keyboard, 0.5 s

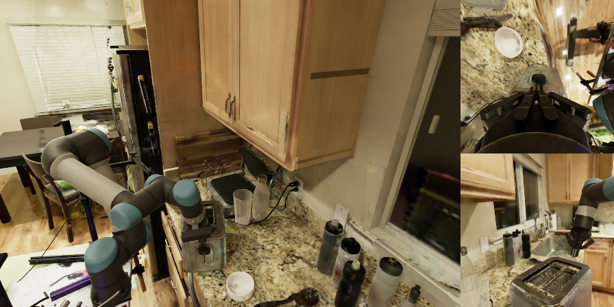R -105 702 746, 10 95 30, -98 14 -11, 1. Camera 919, 0 42 91, 100 0 0

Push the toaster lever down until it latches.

> a1 f27 w2 x1
